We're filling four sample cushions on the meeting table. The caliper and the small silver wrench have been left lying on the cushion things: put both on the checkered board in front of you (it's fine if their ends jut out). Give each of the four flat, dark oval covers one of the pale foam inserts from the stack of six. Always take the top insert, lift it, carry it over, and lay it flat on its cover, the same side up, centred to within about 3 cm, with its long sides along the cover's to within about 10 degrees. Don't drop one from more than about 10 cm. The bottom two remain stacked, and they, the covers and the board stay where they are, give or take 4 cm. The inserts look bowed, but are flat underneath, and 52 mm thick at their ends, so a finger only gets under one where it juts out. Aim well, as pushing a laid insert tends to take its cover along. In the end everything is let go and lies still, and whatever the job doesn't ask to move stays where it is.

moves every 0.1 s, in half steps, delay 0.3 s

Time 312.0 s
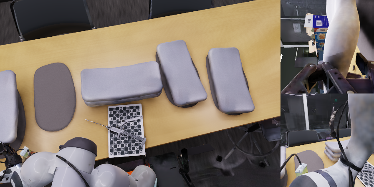C565 R332784314434510574505599492049e453686267

R482558509493498504490
R484542510495498505490
R486528510497498505490
R486520510
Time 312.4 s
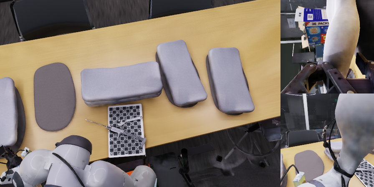C565 R330794313432513573507599488049e448691270

R488516509
R488516509
R488516509
R490516509
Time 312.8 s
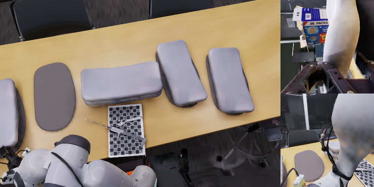C565 R330796313432513572506599488049e446693271

R492516508
R494514508
R495508505
hold
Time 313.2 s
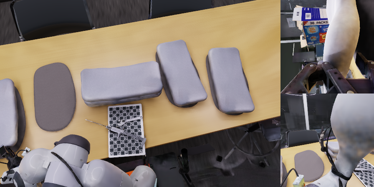C565 R329797314432513572505599488049e446693271

hold
R501496498
R503496497
R503498497
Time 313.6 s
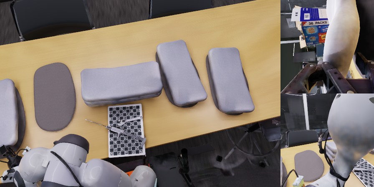C565 R328798315432512572504599487049e445695272

R503498497
R503498497
R503498497
R503498497
R503498497
R503498497
R503498497
R503498497
R503498497
R503498497
R503496497
R501496498500500500539
R501498498500500500539
R500498498498500500539
R500500500498500500531
R500502500498500500521
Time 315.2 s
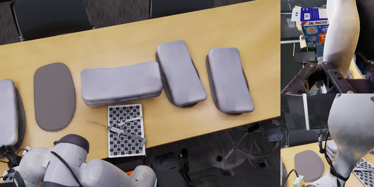C565 R328798314431512572505599487056e445694272

R502504500498500500513
R500504500
hold
hold
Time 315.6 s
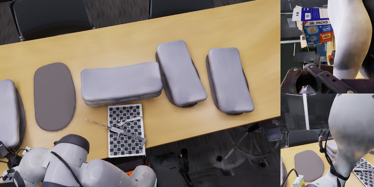C565 R328798314431512572504599487087e445694272

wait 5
R499506502495500497500
R499510502491500496500
R498518509480502493500
R496524516469502489500
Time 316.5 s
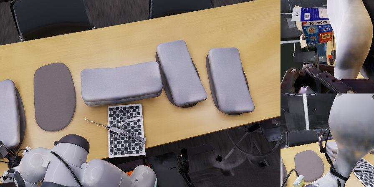C565 R329798314431513571504599486087e445694272

R493530522460504487500
R492532525455504486500
R493532520455504486500
R493532514457504486500
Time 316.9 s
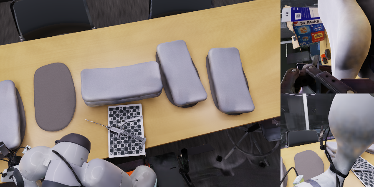C565 R329803314432526568510596474087e446693273

R500526490469502489500
R505520468477502491500
R512512441488502495500
R519502425495502495500
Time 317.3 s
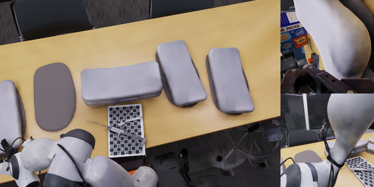C565 R329807316435545561515587453087e449693276

R523472435
R525440451
R523422476508502498500
R520420491508502498500
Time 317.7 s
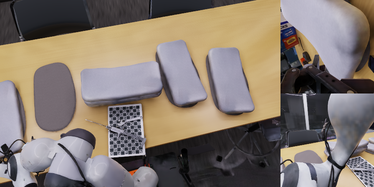C565 R330809305435551557517582446087e450691275

R518444500508502498500
R517470504505502497500
R514492505503502495500
R512502505503502495500
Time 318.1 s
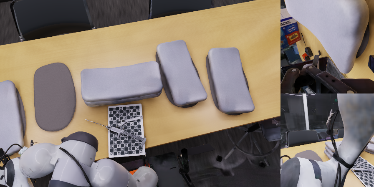C565 R331799301435549557516583447087e454687272

R508504506503502495500
R506502507
R504500507
R503500505
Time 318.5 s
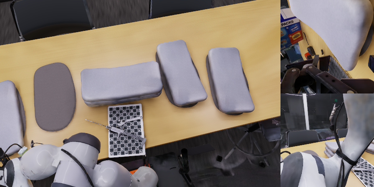C565 R332797301435549558516583447087e456685270

R501498506
R501498506
R501498504
R501498504
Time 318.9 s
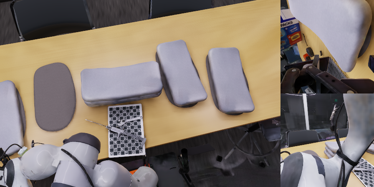C565 R332798301436550558517583448087e456685270

hold
hold
hold
hold
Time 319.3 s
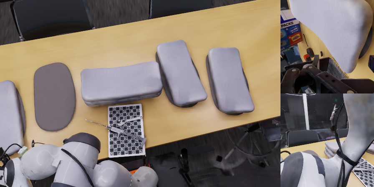C565 R332797302436549559517584448087e456685270

R511490502499502504460
R519480503498504509460
R550454510496508524460
R576428514493514537460
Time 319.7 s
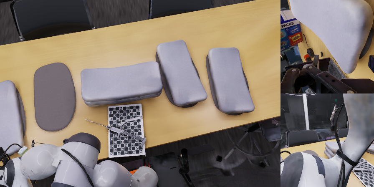C565 R333797302436549559517584448084e457684270

R602406531489520546460
R620390543488524550460
R621394573483532541460
R618404595481538531464
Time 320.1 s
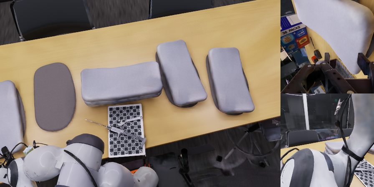C565 R340791305435543562503583445045e463680267

R606422622476544520474
R595440637471548509484
R583452646467548506493
R576458650466548502500
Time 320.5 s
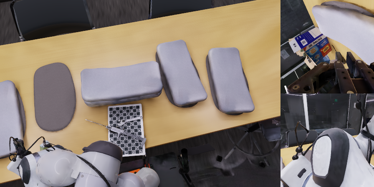C565 R357777319441537572478578442006e476673261

R566460653467546500500
R559460655467544500500
R555460655467544500500
R553460658467544502500
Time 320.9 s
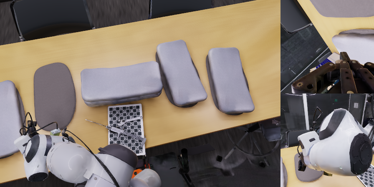C565 R373771342463548580459568440000e483671259

R550462661467542502500
R546468664467542502500
R547476668467544502500
R548484669467544502500
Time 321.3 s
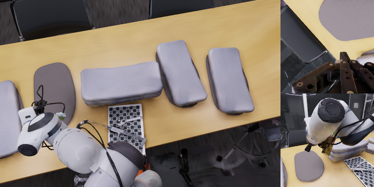C565 R386763365485561578443559443000e484672263

R551498667466544504500
R555510666465544507500
R562528660462544511500
R567540656461544516500
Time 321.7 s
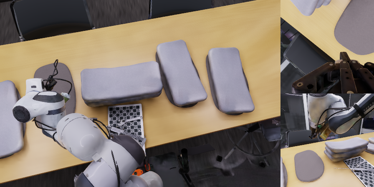C565 R399758386503574568428549450000e483674270

R576556650458544523500
R581568647457544527500
R586578640456542531500
R587582635456542531500
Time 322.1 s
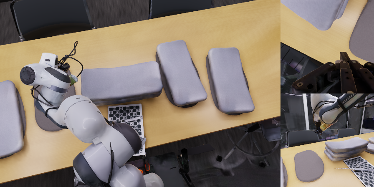C565 R413761405511587549414533461000e481679283

R575576622462536528500
R560568611467532525500
R536554588476522518500
R517540570483516514500
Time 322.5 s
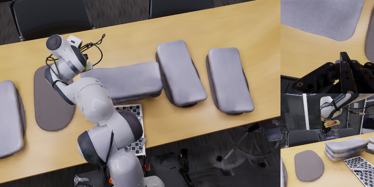C565 R430771420505597525403511477000e481688298

R500528549492508508500
R490518535497504505500
R488512526
R491510521
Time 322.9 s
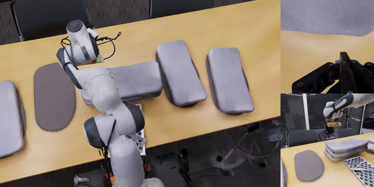C565 R437777429499599514401501486000e482696308

R494510518
R494512518
R496514517
R495510514
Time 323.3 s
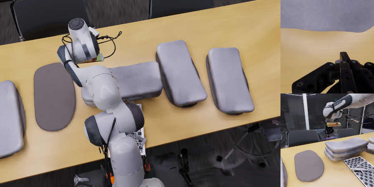C565 R436776430498599514401500487000e482698310

R498506509
R499498504
R500494500
R501494498
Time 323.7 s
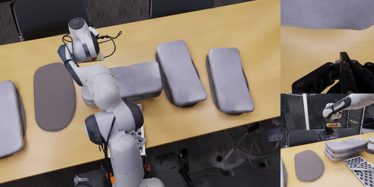C565 R436779432498599513401500487000e482700312

R501496496
R503500495
R505500495
R505500497
